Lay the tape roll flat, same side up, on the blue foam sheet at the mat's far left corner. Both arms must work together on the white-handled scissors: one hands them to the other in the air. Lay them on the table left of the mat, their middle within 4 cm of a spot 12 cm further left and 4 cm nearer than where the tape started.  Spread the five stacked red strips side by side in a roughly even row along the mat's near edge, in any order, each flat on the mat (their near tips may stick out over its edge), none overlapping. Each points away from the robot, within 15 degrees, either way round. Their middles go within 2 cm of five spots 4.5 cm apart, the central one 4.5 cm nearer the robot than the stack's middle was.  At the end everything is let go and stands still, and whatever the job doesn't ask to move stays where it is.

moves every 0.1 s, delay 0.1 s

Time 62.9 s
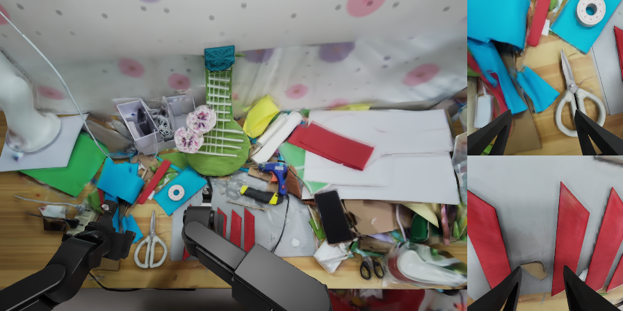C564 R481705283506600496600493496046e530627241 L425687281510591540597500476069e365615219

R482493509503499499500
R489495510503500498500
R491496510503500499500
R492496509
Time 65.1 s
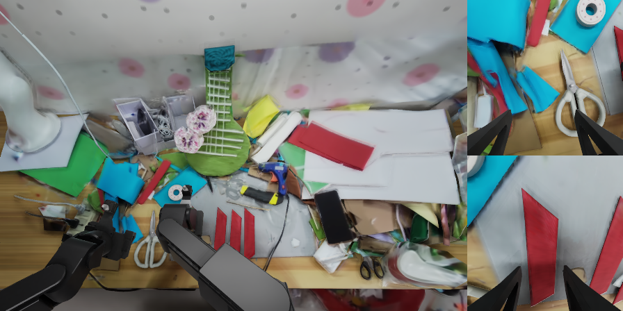C564 R470706287507600500600493497046e515627240 L425687281510591540597500476069e365615219

R501506500
R501509499
R501510497
R501511495
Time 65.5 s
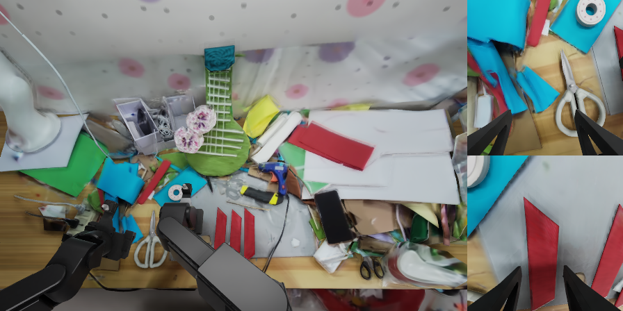C564 R470706288507600501600493497046e514627240 L425687281510591540597500476069e365615219

R501510495
R501509496
R501507496
R500506495
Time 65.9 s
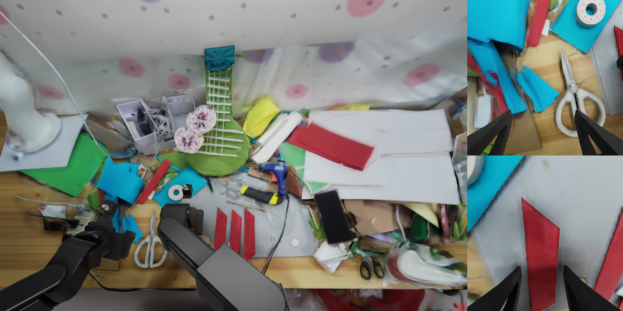C564 R470708288507600501600493497046e514627240 L425687281510591540597500476069e365615219

R500506495
R500506495
R500506495
R500505496
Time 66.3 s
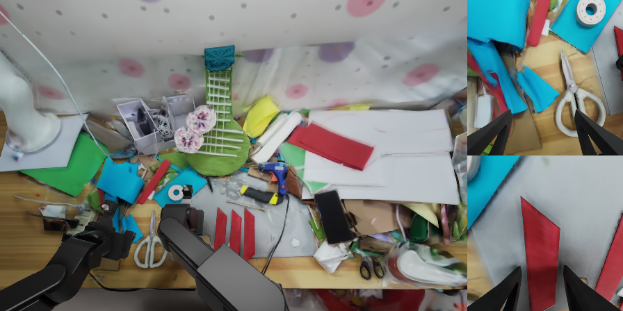C564 R470709287507600500600493497046e513628240 L425687281510591540597500476069e365615219

R500502498
hold
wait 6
R500501499500500500479
R500501499500500500479
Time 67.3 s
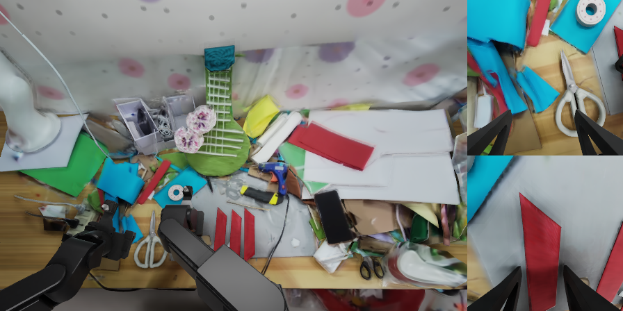C564 R469709287507600500600493498037e513628239 L425687281510591540597500476069e365615219

R502501499499500499488
R503501500500500499494
R502500501500500499494
R501500501500500500494
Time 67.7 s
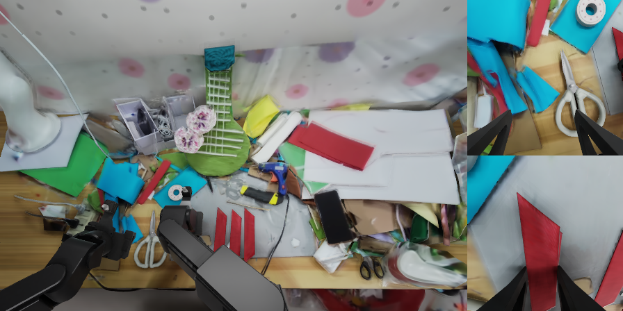C564 R469709287507600500600493498032e513628239 L425687281510591540597500476069e365615219

R502496501500500500504
R502492501
R500488501
R500485504
R502485506
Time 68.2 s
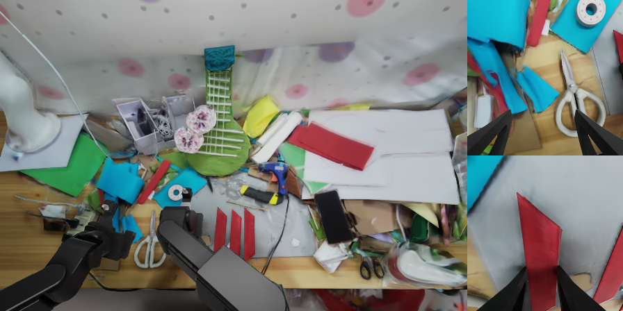C564 R469709284507600498600493497032e515629239 L425687281510591540597500476069e365615219

R504486506
R513485506502501500500
R518484507503502500500
R515485509
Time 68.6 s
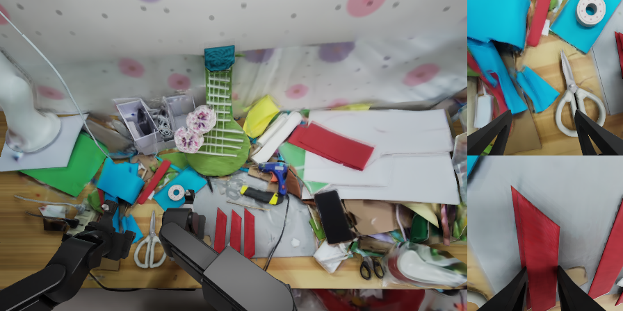C564 R474708283508600497600492495032e519629240 L425687281510591540597500476069e365615219

R510486509
R507487508502500500500
R506487508
R508488509503501501500
